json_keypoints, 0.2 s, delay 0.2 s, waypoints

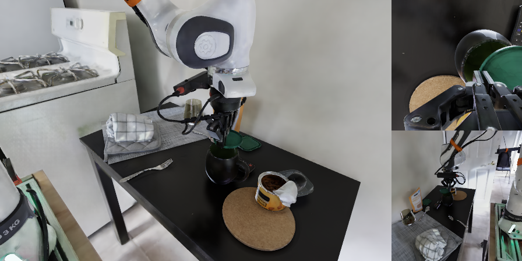R 475 -149 149, 1 1 -100, 99 17 2, 2. Camera 88 -417 480, 62 58 -53, 69 -72 1
{"arm": {"points": [473.7, -150.8, 269.2, 464.4, -151.0, 149.0, 486.6, -147.3, 149.4]}}

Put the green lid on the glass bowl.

{"arm": {"points": [499.7, -43.5, 289.2, 489.1, -45.1, 169.3, 509.3, -42.0, 169.2]}}
